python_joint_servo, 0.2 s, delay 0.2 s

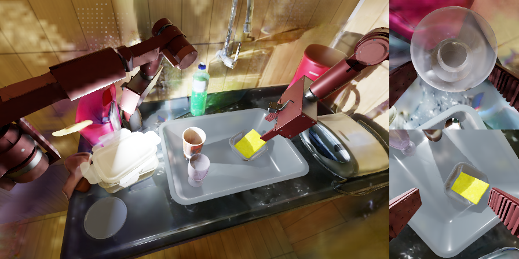R joints 58 49 -38 -94 119 57 -20, 576 -314 107, 21 26 -94, 87 -50 5, 80. L joints -25 106 -3 -39 -68 107 -119, 711 113 89, 16 39 -91, 92 -38 -1, 88. Base. Head -8 49. Camera 220 -4 529, 65 -13 -75, -13 -99 7
right.servo_j([1.004, 0.857, -0.659, -1.648, 2.078, 0.992, -0.356])
right.gripper.move(0.080)
left.servo_j([-0.442, 1.854, -0.053, -0.681, -1.192, 1.860, -2.078])
left.gripper.move(0.088)
base.move(0.000, 0.000, 0.000)
head.move(-0.148, 0.847)

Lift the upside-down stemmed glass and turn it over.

right.gripper.move(0.079)
left.servo_j([-0.411, 1.820, -0.016, -0.716, -1.202, 1.826, -2.092])
left.gripper.move(0.050)
head.move(-0.147, 0.846)
